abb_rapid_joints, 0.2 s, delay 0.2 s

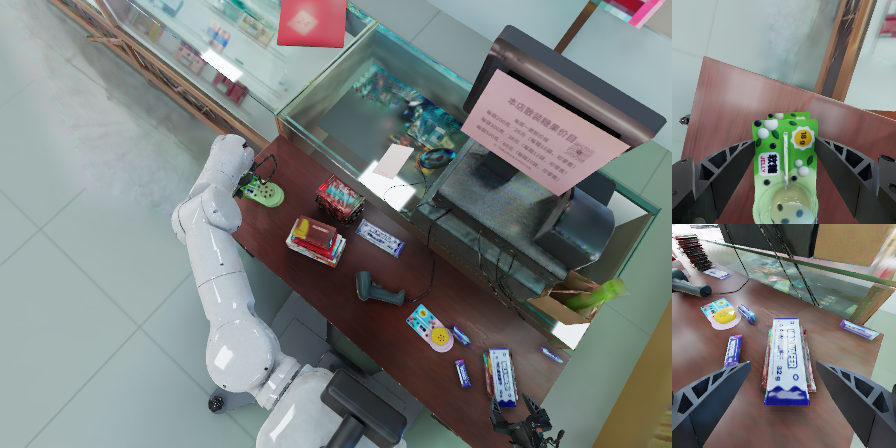R joints -13 5 -49 -91 61 -27 21, 289 -398 68, 60 49 -63, 62 -79 -1, 82. L joints -1 -32 68 -45 141 14 42, 349 638 59, 2 11 -99, 97 23 5, 76. Camera 111 84 1276, 24 18 -95, 60 -80 0
T_ROB_R: MoveAbsJ [-13.4,4.9,-48.5,-91.0,61.4,-26.7,20.8], vmax, fine, tool0;
T_ROB_R: g_MoveTo 81.9;
T_ROB_L: MoveAbsJ [-0.7,-31.7,68.3,-44.7,140.5,14.3,42.3], vmax, fine, tool0;
T_ROB_L: g_MoveTo 75.8;

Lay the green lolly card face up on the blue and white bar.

T_ROB_R: MoveAbsJ [-10.5,12.7,-38.9,-107.7,52.9,-12.5,22.0], vmax, fine, tool0;
T_ROB_R: g_MoveTo 89.8;
T_ROB_L: MoveAbsJ [-42.9,-20.8,81.0,-72.6,159.7,5.0,52.9], vmax, fine, tool0;
T_ROB_L: g_MoveTo 59.6;
